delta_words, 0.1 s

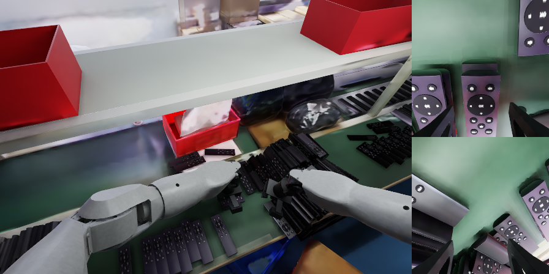R 271 800 401, -20 96 18, -91 -25 32, 55. L 94 841 421, -1 100 1, -96 -1 -29, 55. Base. Camera 906, 0 73 69, 100 0 0

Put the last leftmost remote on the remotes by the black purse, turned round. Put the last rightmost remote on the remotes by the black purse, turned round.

R right 1 tipaway 0 open 1 L up 7 near 1 open 1
